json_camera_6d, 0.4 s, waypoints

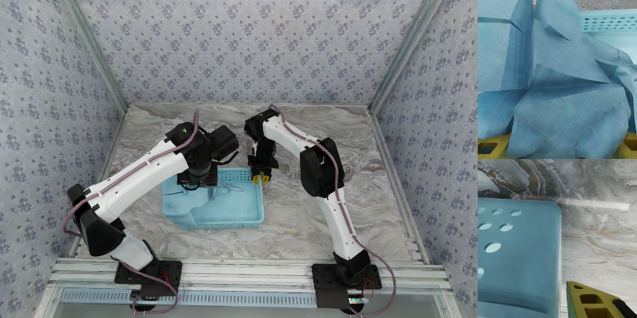R 72 79 958, -11 84 53, 99 6 11, 11. L -121 58 772, -17 30 94, 99 4 16, 51. Camera 902, -1 -57 -82
{"right": {"position": [0.072, 0.079, 0.958], "rotation": [-0.061, -0.542, 0.838, 0.992, 0.062, 0.112], "gripper": 0.011}, "left": {"position": [-0.121, 0.058, 0.772], "rotation": [-0.009, -0.951, 0.308, 0.986, 0.043, 0.163], "gripper": 0.051}}

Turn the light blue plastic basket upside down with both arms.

{"right": {"position": [0.079, 0.081, 0.952], "rotation": [-0.042, -0.527, 0.849, 0.995, 0.056, 0.084], "gripper": 0.011}, "left": {"position": [-0.121, 0.058, 0.772], "rotation": [-0.009, -0.952, 0.307, 0.986, 0.043, 0.162], "gripper": 0.013}}
